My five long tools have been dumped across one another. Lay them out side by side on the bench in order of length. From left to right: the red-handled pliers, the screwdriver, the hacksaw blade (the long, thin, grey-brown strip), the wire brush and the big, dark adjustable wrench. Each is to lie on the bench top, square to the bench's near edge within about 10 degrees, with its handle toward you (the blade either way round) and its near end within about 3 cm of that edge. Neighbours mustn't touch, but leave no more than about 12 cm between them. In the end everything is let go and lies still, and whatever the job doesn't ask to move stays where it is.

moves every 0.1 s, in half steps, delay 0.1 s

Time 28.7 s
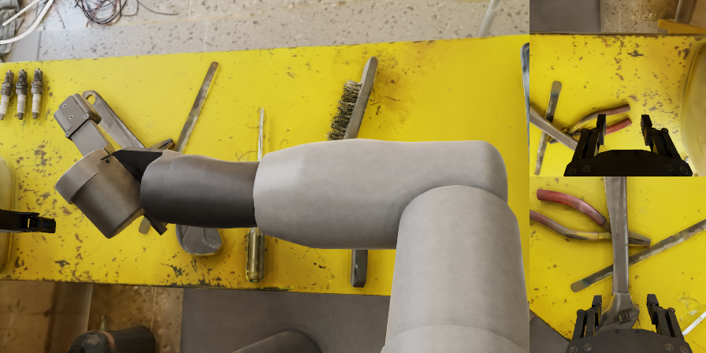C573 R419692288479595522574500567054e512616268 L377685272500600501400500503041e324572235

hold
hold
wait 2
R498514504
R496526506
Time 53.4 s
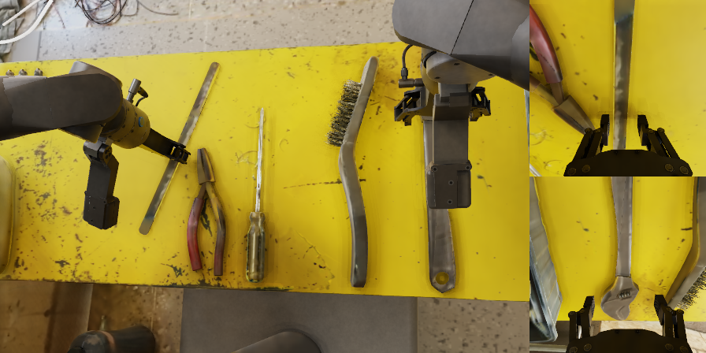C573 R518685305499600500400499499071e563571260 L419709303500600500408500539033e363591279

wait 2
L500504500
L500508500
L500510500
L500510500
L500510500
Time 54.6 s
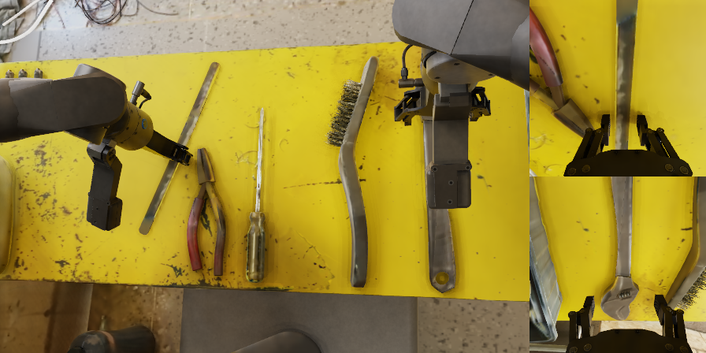C573 R518685305499600500400499499071e563571260 L419711303500600500408500539032e364592279

hold
hold
L498498502500500500489
L498502502500500500489
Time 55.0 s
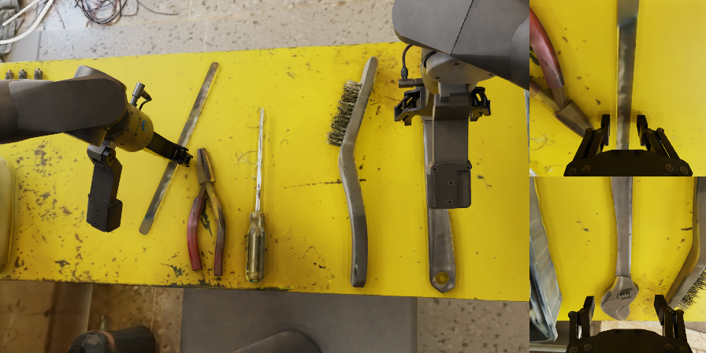C573 R518685305499600500400499499071e563571260 L419711302500600500408500539029e364592279

L500502502500500500492
hold
hold
hold
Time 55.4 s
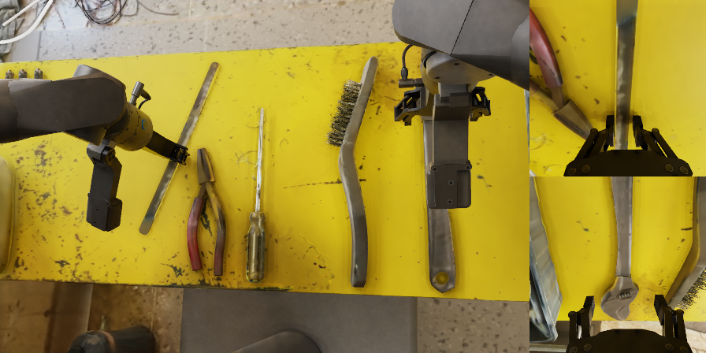C573 R518685305499600500400499499071e563571260 L419711302500600500408500539022e364592279

hold
L500510500500500500492
L500512500500500500492
L498508498500500500495
L496508500
L496504498
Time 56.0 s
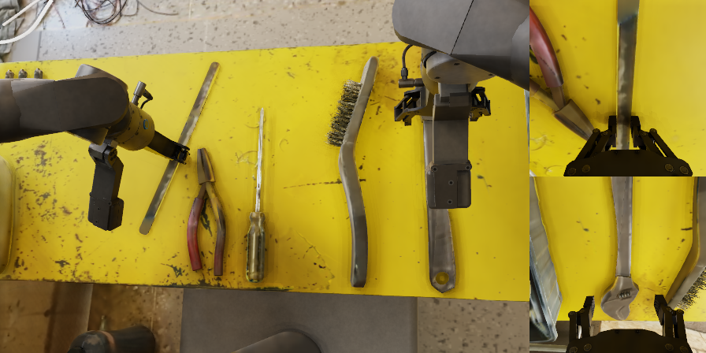C573 R518685305499600500400499499071e563571260 L419711302500600500408500540017e364592279

L496504498
L496498498500500500492
L496496498500500500492
L496496498500500500492
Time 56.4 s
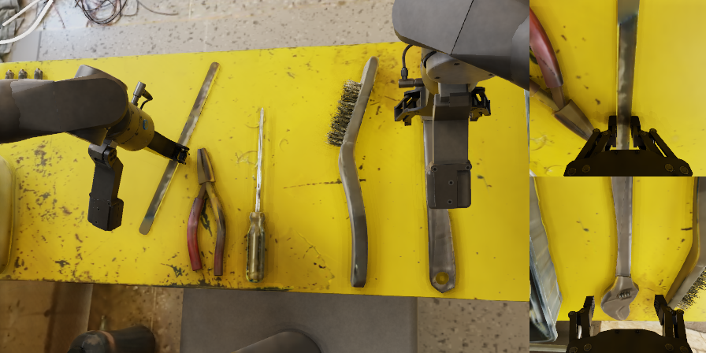C573 R518685305499600500400499499071e563571260 L419711302500600500408500540016e364592279

hold
hold
L498510502500500500484
L498514502
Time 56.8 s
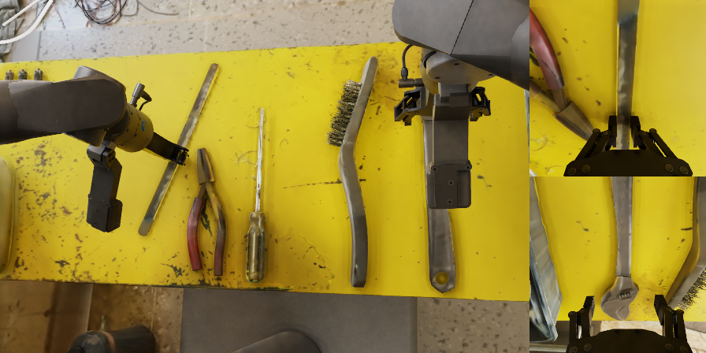C573 R518685305499600500400499499071e563571260 L419711302501600500408501540016e363592279

L498510500
L500514500e506508500
L498510498
L500514500e506508500
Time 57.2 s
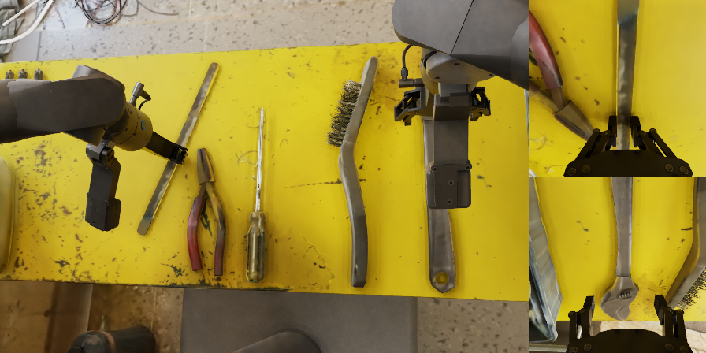C573 R518685305499600500400499499071e563571260 L419711302500600500408501540016e363592279

L500510498
L500514498e508508500
L500510498
L500500500
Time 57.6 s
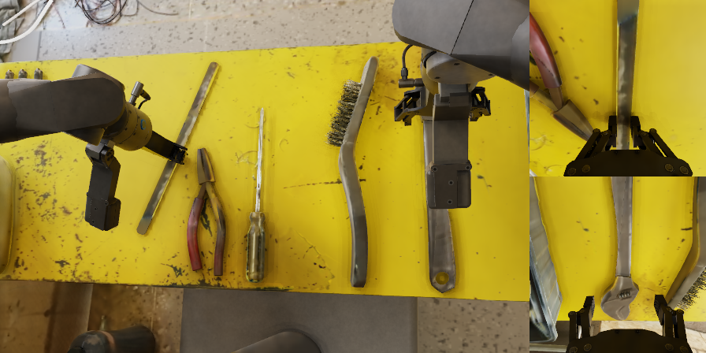C573 R518685305499600500400499499071e563571260 L419711303500600500408500540016e363592279

L500500500
hold
hold
hold
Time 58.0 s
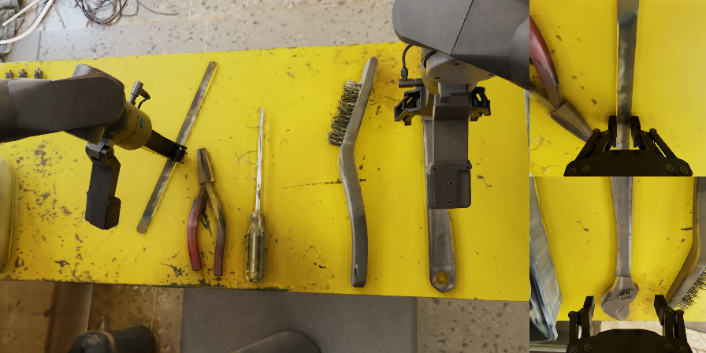C573 R518685305499600500400499499071e563571260 L418711303500600500408500540016e363592279

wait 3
L502484498
L502468498
L502446504
L500434506
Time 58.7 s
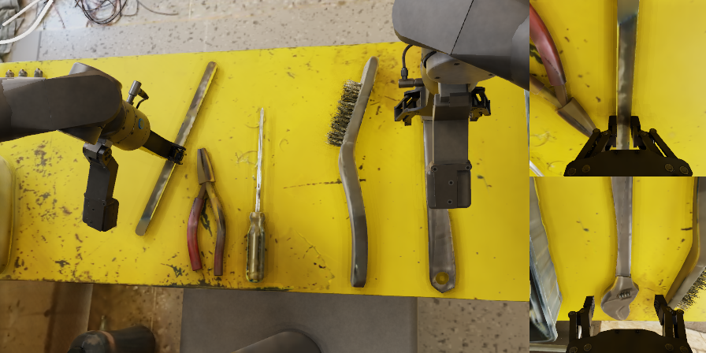C573 R518685305499600500400499499071e563571260 L419708302500600499408500540016e362590279

L502430506504502498490
L502430504
L502456502
L502482504
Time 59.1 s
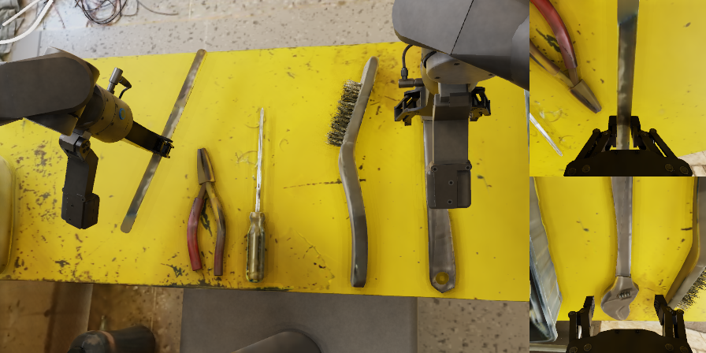C573 R518685305499600500400499499071e563571260 L419695302501600500408501540016e358584278

L498496502
L498496502
hold
hold
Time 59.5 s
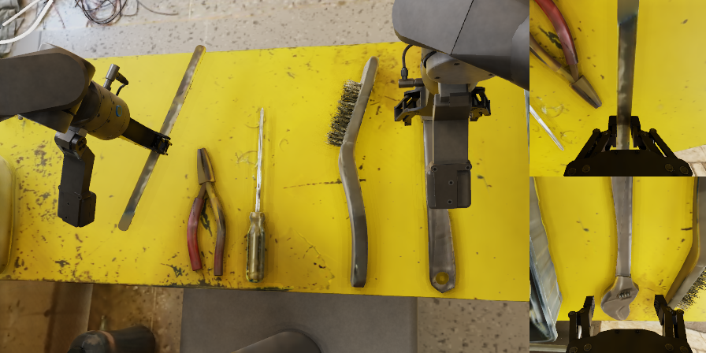C573 R518685305499600500400499499071e563571260 L419694302501600501408500540016e358583278

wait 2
L526500491500494500490
L553500483498488502490
L573502476498486500490
L573504476500486500490
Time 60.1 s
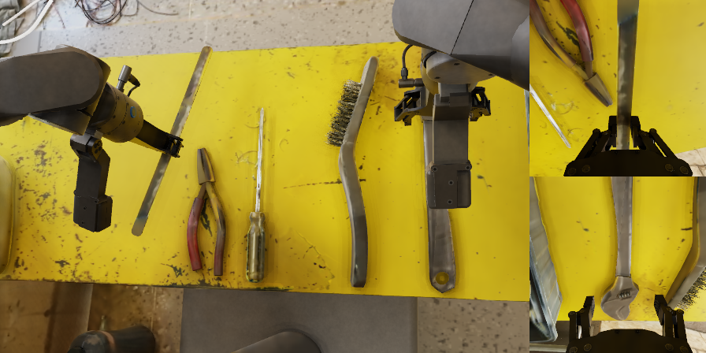C573 R518685305499600500400499499071e563571260 L427694300500600500406500533016e362585280

L573504476498486500490
L549502483498492500490
L547502486500492500490
L557502481500486500490
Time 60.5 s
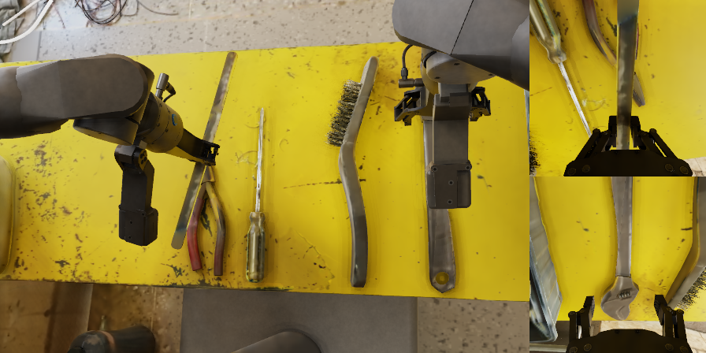C573 R518685305499600500400499499071e563571260 L438694297499600500403499525016e371589283

L575502474498486498490
L547502482498492500490
L547502484500490500490e545498512
L559504483500486500490e559496513
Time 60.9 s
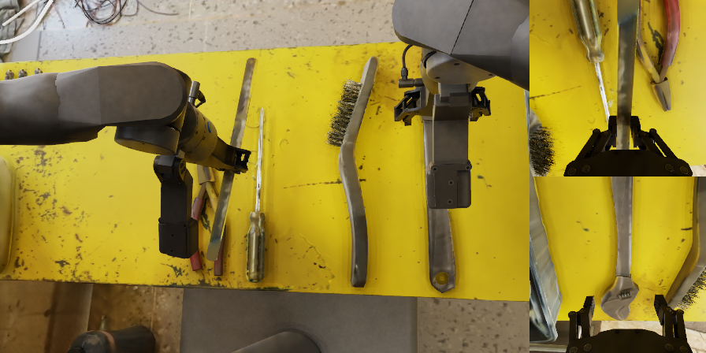C573 R518685305499600500400499499071e563571260 L448694293500600499402500518016e378591285

L573502480500488500490
L545502488500492502490
L545514484498492500490
L553524483500488500490
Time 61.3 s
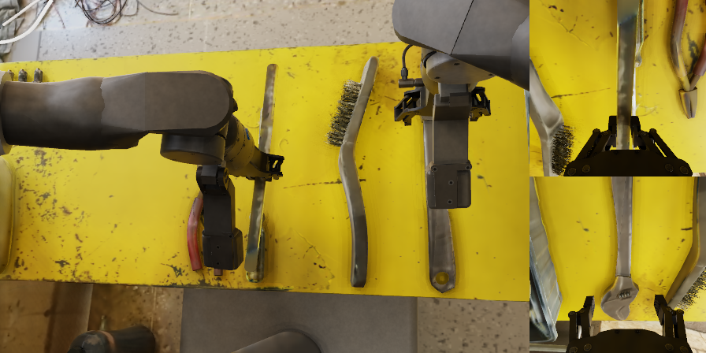C573 R518685305499600500400499499071e563571260 L459694290500600498401500510016e388592286

L555524477498488500490e560514497
L531534486498494500490e542510496
L508542500
L498542502
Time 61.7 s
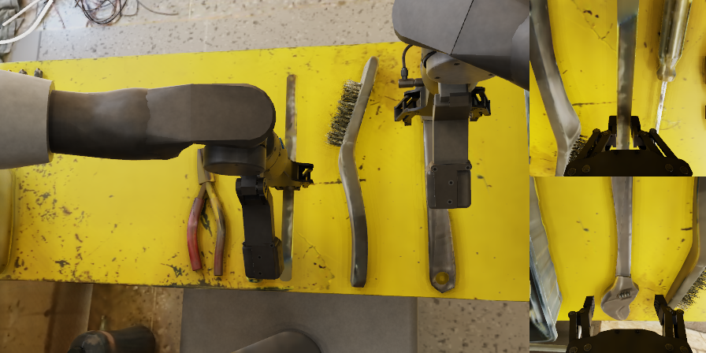C573 R518685305499600500400499499071e563571260 L467701287500600498400500504016e397595285

L500534496
L500524498
L500520496
L502518498
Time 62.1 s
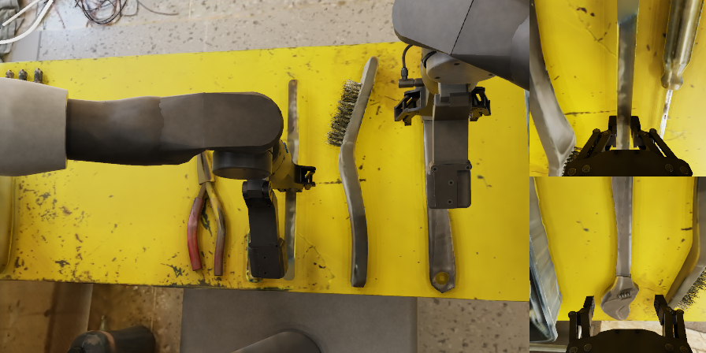C573 R518685305499600500400499499071e563571260 L467705287500600498400500504016e398598284

L500520498
L500518498
L500518498
L500516498
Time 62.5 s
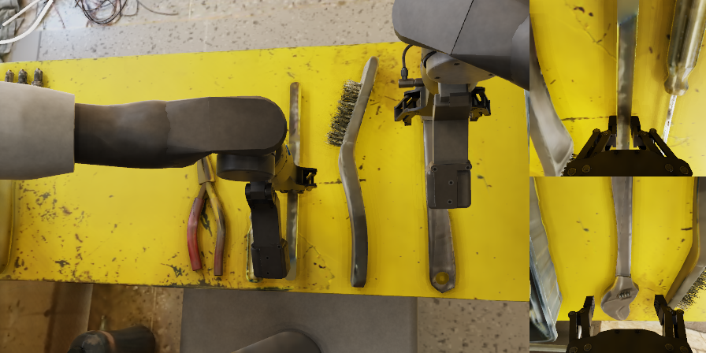C573 R518685305499600500400499499071e563571260 L467708287500600498400500504016e399599283

L500510498
L500506498e498512494
L502504498e498512494
L500504498
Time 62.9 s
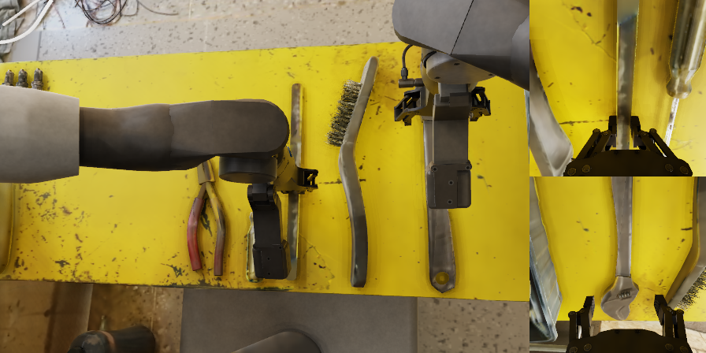C573 R518685305499600500400499499071e563571260 L467709287500600498400500504016e399601283

hold
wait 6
L500500500500500500516
L500500500500500500516
L500500500500500500514
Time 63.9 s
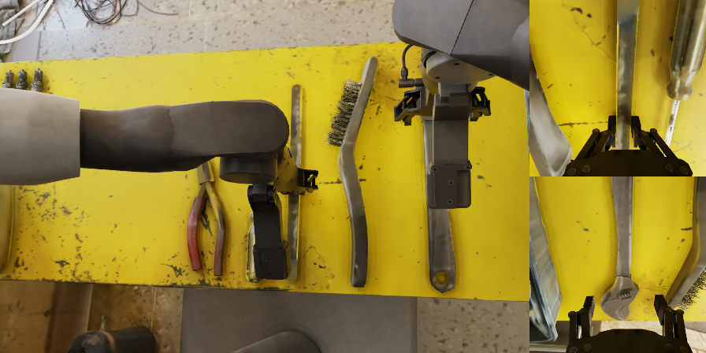C573 R518685305499600500400499499071e563571260 L467710287500600498400500504023e399601282

hold
hold
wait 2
L500476500
L500452500
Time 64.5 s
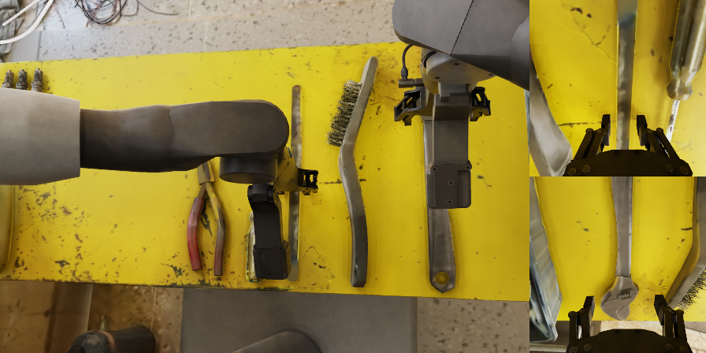C573 R518685305499600500400499499071e563571260 L467709287500600498400500504031e399601283

L504424504502498500514
L504408504502500500514
L506400504504500498536
L504400504506500498529
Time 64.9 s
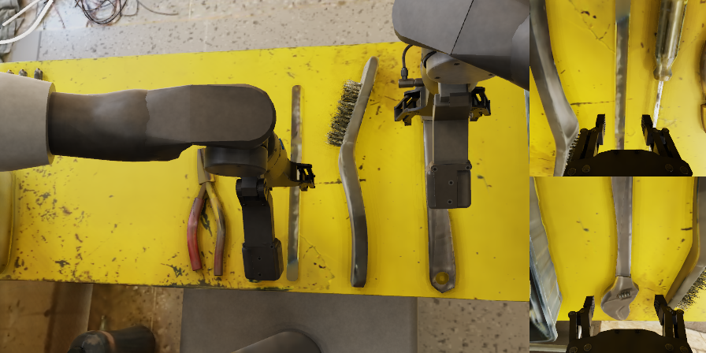C573 R518685305499600500400499499071e563571260 L467693287499600499400499503053e395593286

L504438502504500498518e493450516
L504476502e504470508
L498498502
L500500498
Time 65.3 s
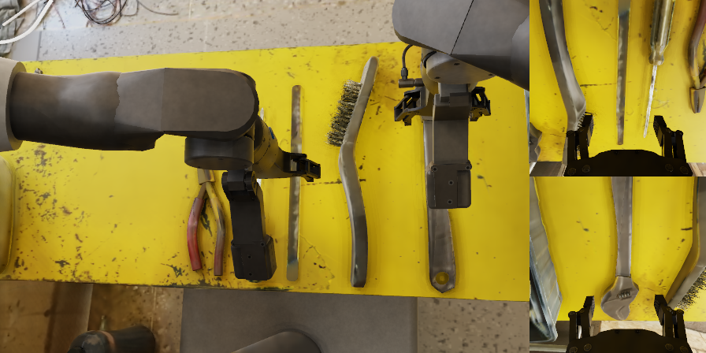C573 R518685305499600500400499499071e563571260 L467685288500600500400500503071e393587288

hold
hold
hold
hold
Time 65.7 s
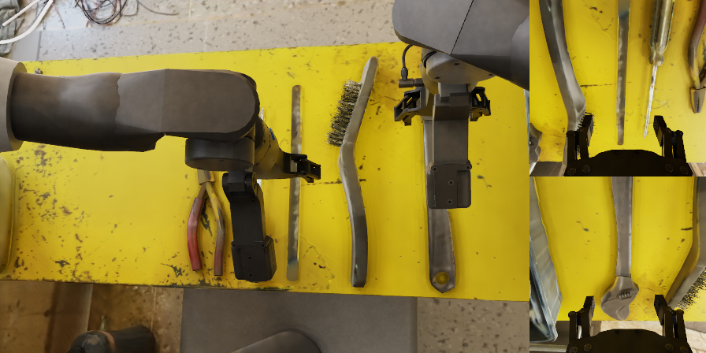C573 R518685305499600500400499499071e563571260 L467685287500600500400500503071e394587288

hold
hold
hold
hold
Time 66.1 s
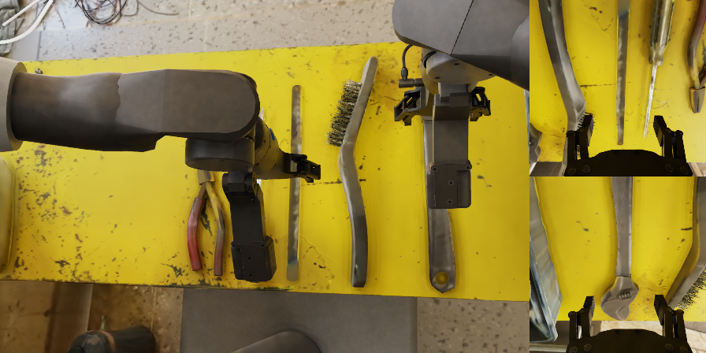C573 R518685305499600500400499499071e563571260 L467685287500600500400500503071e394587288

hold
hold
hold
hold
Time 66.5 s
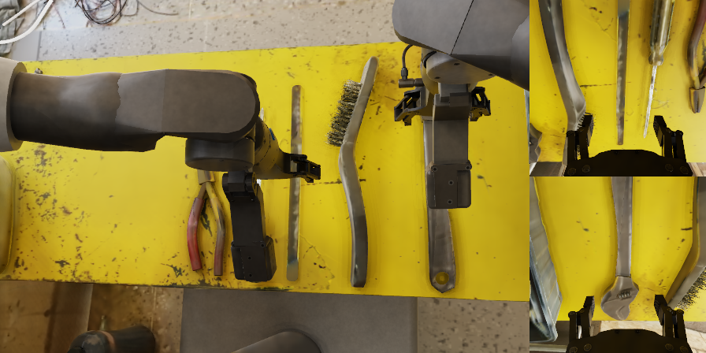C573 R518685305499600500400499499071e563571260 L467685287500600500400500503071e394587288

done
